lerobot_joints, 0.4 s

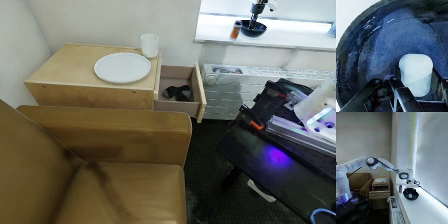R joints -30 66 -28 -61 25 125 -82, 527 -579 97, -3 -9 -100, -41 91 -7, 45. Camera 103 627 484, 46 -51 -72, -70 -72 6
{"j1.pos": -29.9, "j2.pos": 66.5, "j3.pos": -28.0, "j4.pos": -60.9, "j5.pos": 25.0, "j6.pos": 125.0, "j7.pos": -81.6, "grip.pos": 51}

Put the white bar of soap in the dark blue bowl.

{"j1.pos": -29.9, "j2.pos": 66.5, "j3.pos": -28.0, "j4.pos": -60.8, "j5.pos": 25.0, "j6.pos": 124.9, "j7.pos": -81.8, "grip.pos": 11}
